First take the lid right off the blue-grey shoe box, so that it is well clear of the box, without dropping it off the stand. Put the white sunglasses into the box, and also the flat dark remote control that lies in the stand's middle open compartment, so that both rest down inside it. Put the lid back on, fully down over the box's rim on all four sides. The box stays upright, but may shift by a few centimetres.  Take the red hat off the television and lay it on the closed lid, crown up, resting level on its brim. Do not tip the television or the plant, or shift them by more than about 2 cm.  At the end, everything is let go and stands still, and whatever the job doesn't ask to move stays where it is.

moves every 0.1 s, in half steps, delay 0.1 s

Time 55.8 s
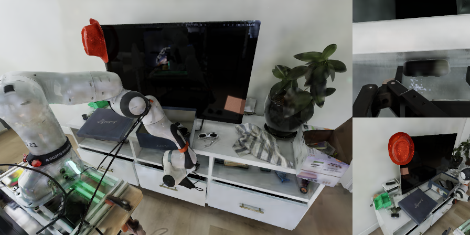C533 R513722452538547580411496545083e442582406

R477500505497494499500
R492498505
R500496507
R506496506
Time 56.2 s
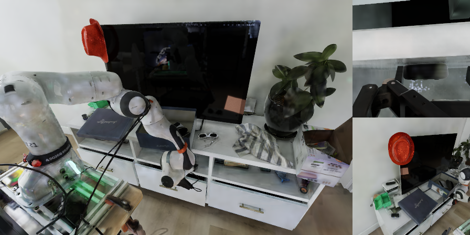C533 R510723452537547580410496544083e442582406

R511496507
R513498506
R510500505
R507502503
R504504502
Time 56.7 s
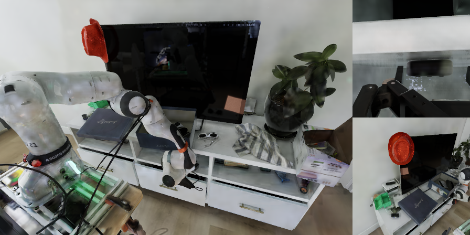C533 R512722453538546580410497544083e442582406

R501506502
R501506502
R500506500
R498506501
R497508502
R495506503
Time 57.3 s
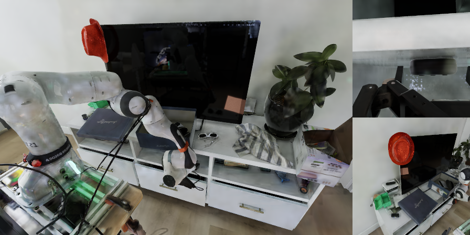C533 R513721453538547580410497544083e442582406

R493506504
R495504503
R497502499
R499500498
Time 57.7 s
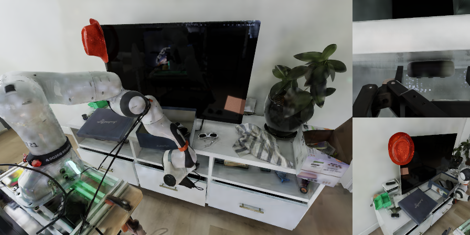C533 R512722453536548580410497543083e442582406

hold
hold
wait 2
R501500502500500500460
R501500502500500500460
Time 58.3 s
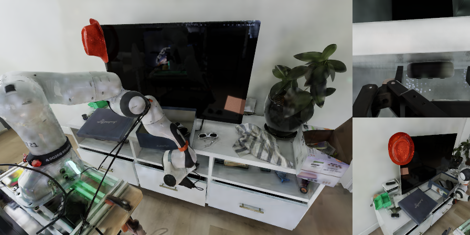C533 R512722453536548580410497543081e441582406

R501500502500500500460
R501500502500500500460
R501500502500500500460
R501500502500500500460
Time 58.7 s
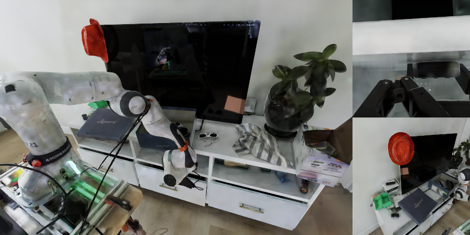C533 R512722453536548580410497542059e441582406

R501500502500500500460
R501500502500500500460
R493490485
R486482471
R476468447
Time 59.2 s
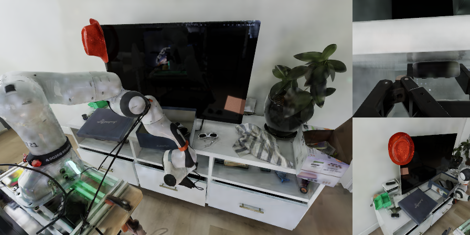C533 R512722453536548580409497542059e442582406

R466456427
R469454435
R470446441
R472442451
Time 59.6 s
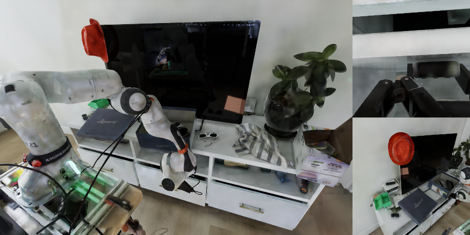C533 R509721445535549580409495542059e443579406

R472442456e511440521
R474444462e505446523
R477448467
R480452475
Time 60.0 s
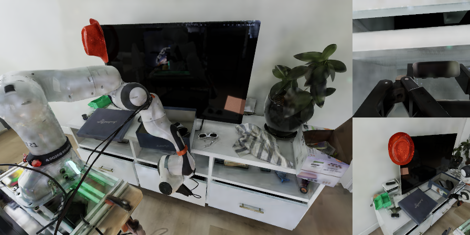C533 R507718439534549580409495542059e445575407

R483456480501502494490
R485458483501502494490
R487458482503502493490e496468524
R488458484503502493490e494470525
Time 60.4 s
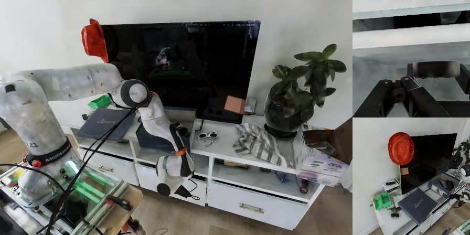C533 R504716435534550580409494542059e445572408

R489460486502502492490
R494464490501504494490
R497466495501504494490
R501466497503504493490
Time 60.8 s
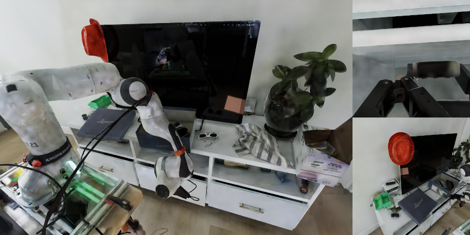C533 R502715433533550580409495541059e444572409

R502468499503506493490
R502468499503506493490
R502470499503506493490
R498474497501504494490
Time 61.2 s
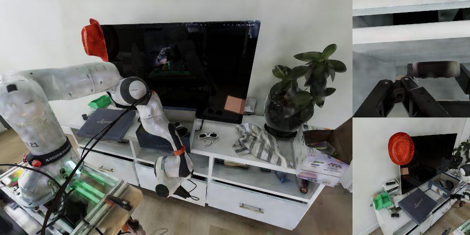C533 R503714434534549580409495542059e444571410

R496482493
R495492492
R496498493
R498502497
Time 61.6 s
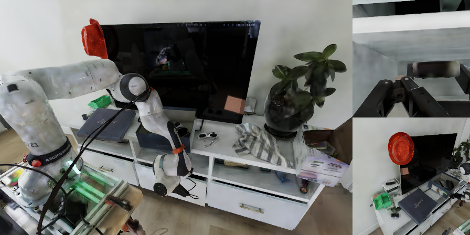C533 R503710433536548580410497543059e444568411

R499504498
R501504502
R501504502
R501504502
R501504502
R501504502
R501504502
R501504502
R501504502
R501504502
R501504502
R500504500
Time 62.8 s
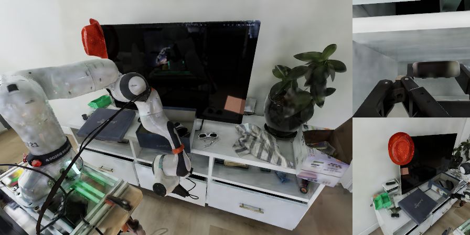C533 R503710433537548580410497543059e444568411

R500506500
R499506498
R499504498
hold
hold
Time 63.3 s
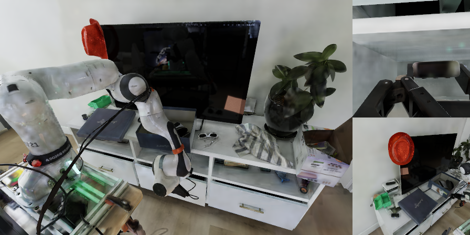C533 R502711433536548580410497543059e444568411

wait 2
R495486477493494504490
R487474454486486508490
R471450412474474514490
R457426383465464520490
R448398368457462522490e476406555
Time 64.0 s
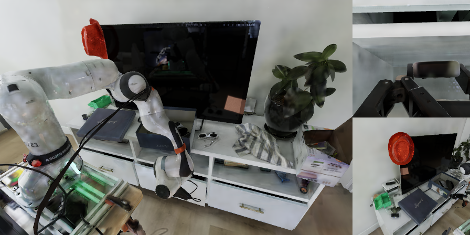C533 R501710425528555579406498535059e444566412

R443380363455462523490e467400563
R440362382455470523490
R437350400459478521490
R441332428464492518490
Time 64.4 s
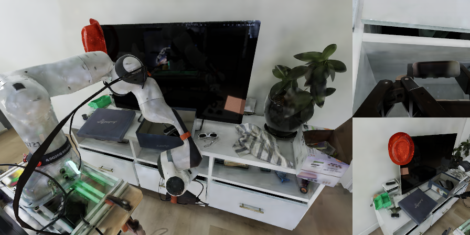C533 R497697404507573568401495516059e441556418

R445316450468502513490
R448304466470512509490
R449296475471520506490
R450294480473524505490
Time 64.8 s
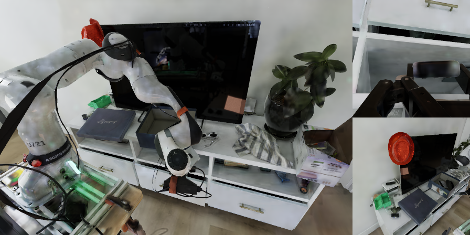C533 R494674394501585553401493514059e432540427

R447294483473524505490
R446298485474526504490
R445304487477526505490e354314478
R441324504482524504490e351332466
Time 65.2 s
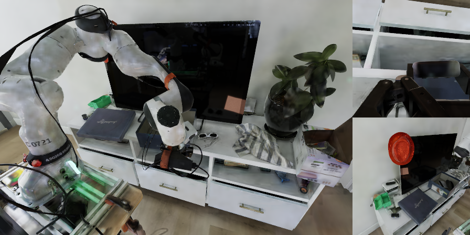C533 R492644391505592538403496523059e414519433

R440342521484522505490
R435372550490520506490
R434396567491520508490
R430428596494518509490
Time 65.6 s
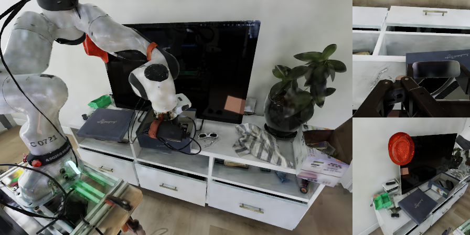C533 R487620395507596529405498531059e392503432

R431450612494516509490e366460471
R431472631496514509490e379470469
R434482643496512509490
R435488649499512510490
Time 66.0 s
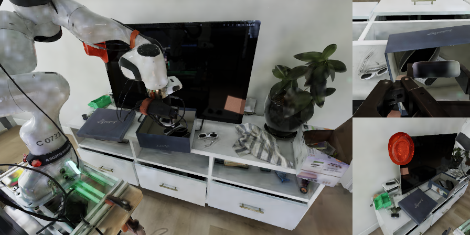C533 R479612415506596527407496536059e372499430

R442486652501512509490
R453486640500512507490
R460490629499510506490e462488477
R471494601496510505490e478488483
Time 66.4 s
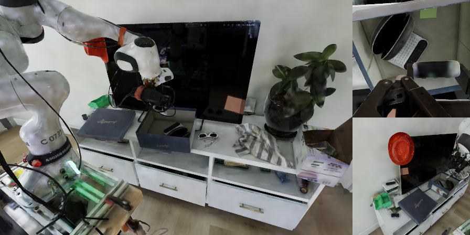C533 R470610440502596528408491538059e359499427

R478496578496510505490
R489496542497508502490
R498498515498506501490
R502500496498506501490
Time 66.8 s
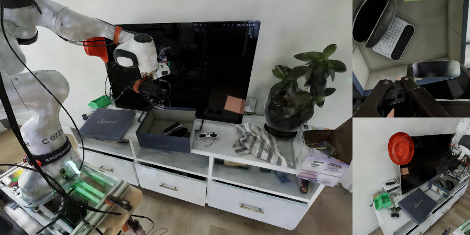C533 R466609454501596528409489540059e355500426

R503500489497506502490
R501500490497506502490
R501500490497506502490
R500500493
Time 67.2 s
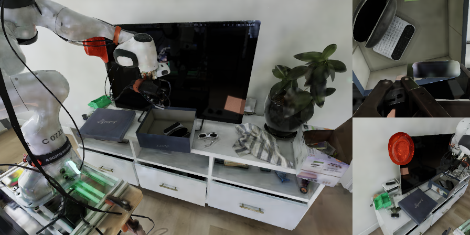C533 R466609453501596527409490541059e355500426

hold
hold
hold
hold
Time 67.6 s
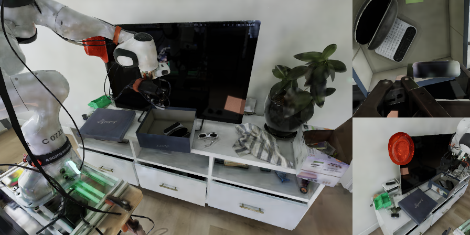C533 R466609453502596526410490543059e356499426

hold
hold
hold
hold
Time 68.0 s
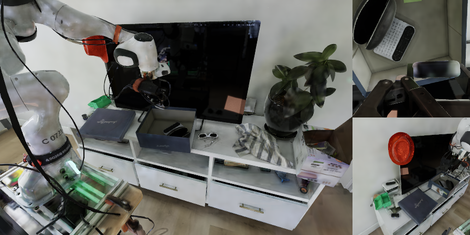C533 R466609453501596527410489543059e357498425

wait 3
R504524507
R505548516
R507572526
R513584539
R517582542
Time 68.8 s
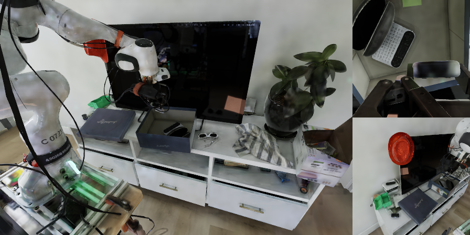C533 R465616454500597525411489543059e359499427

R521586541504498495490e538550545
R524588539501498494490e537558548
R525588536501496494490
R525590536
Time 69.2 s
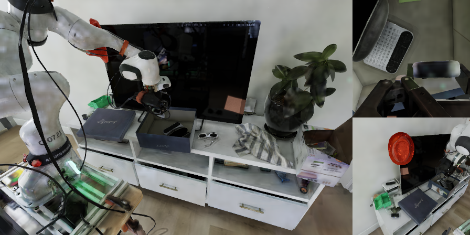C533 R465629459500596526411488543059e364504432

R526592533
R525586529
R525578522
R524568516
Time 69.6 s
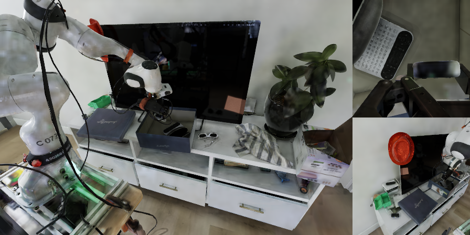C533 R466640464499596527410488542059e368511437

R522564510e520554528
R513560494e515544521
R505560478
R499558468
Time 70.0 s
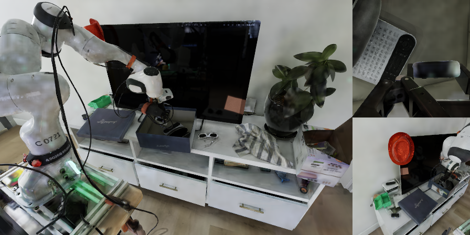C533 R466648465500597526410489542059e370516440

R494560461
R492566460
R490572461
R496560467
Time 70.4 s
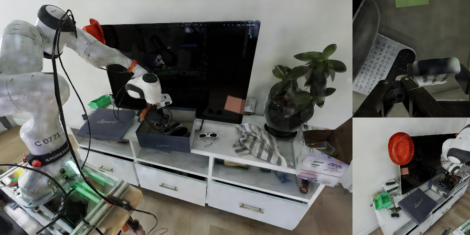C533 R464654462500596528410488542058e371518441

R501556471
R503550475
R505548478
R508544479
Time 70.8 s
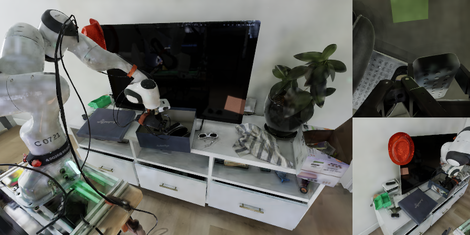C533 R461660460499596527410488542058e371522442

R509542480
R513540483
R514540484e512532511
R514540484e514532510
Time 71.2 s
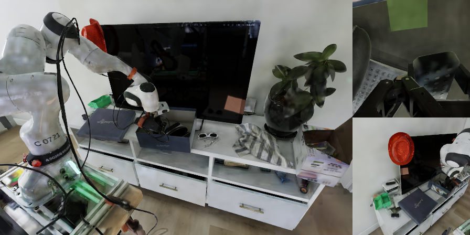C533 R460663459499596527410488542057e371524443

R514538484
R515532486
R516526488
R516524488
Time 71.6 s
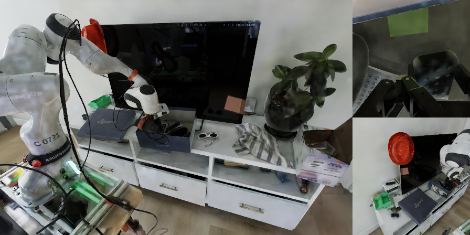C533 R459665458499596527410488542057e372525443

R517522489
R517522489
R519522488
R516518488
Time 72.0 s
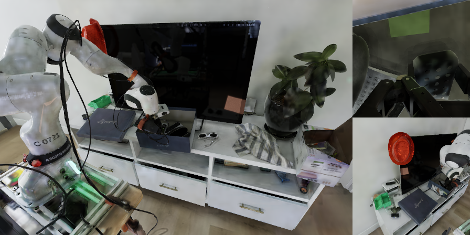C533 R460666458500596527410488542057e372525443

R513514490
R507508493
hold
hold
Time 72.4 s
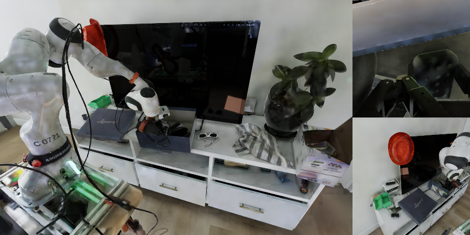C533 R462669456502596526410490542057e373528444

R498494504
R498494504
R498494504
R498494504
R497494502
R497494502
R497494502
R497494502
R497494502
R497494502
R497494502
R497496502
R496496500
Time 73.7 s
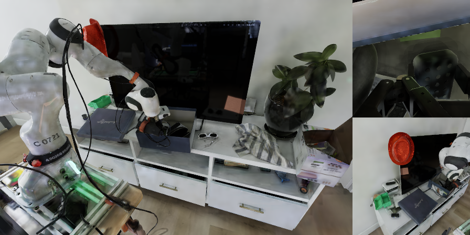C533 R462669457502596527410490542057e373528444

R496498498
R496500498
R497500495
R498500497
R496500498
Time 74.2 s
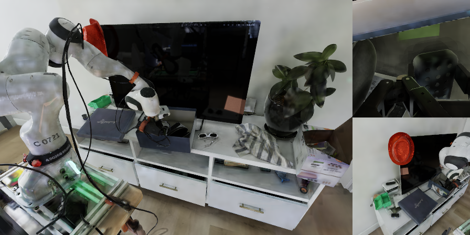C533 R462668457502596527410490542057e373528444

hold
hold
hold
R497500499500500500514
R497498499500500500512
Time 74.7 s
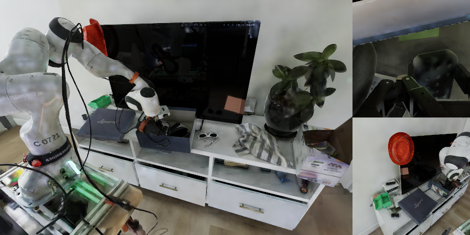C533 R462668457502596527410490542057e373528444

R499498498500500500512
R499498498500500500507
hold
hold
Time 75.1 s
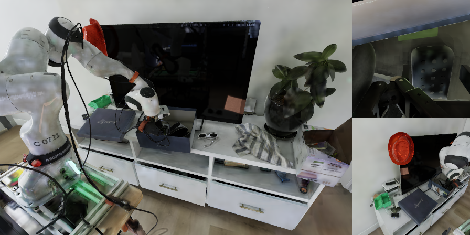C533 R462668457501596527410489542069e373527444

R502476496
R504450495
R506408494
R506376494
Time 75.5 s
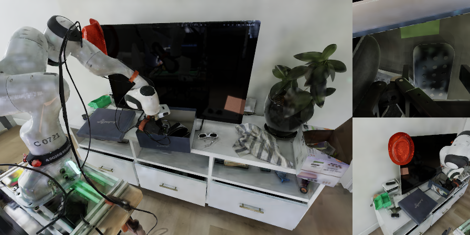C533 R463665456502596527409491541069e372525443

R504354495
R500344496503504505500e493360432
R504360491503510508500e504372431
R511376488503516508500
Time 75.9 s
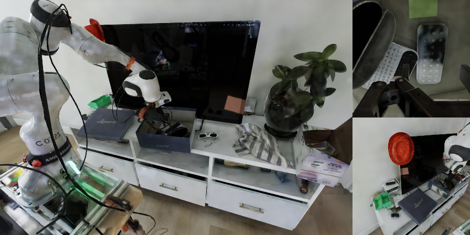C533 R466647455503597525409492540069e369514439

R536414482502528511493
R556446479500536512493
R574472475500544514490
R589488473498548515500e573510511
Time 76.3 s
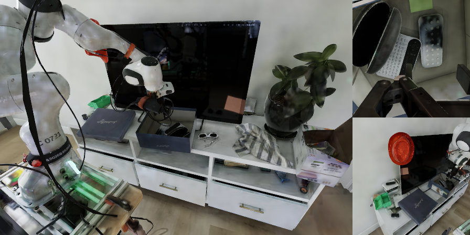C533 R469631452501596527414487549062e372501431

R574494487497536511500
R581496490496538512494
R585500492496542512495
R569502497495532510500
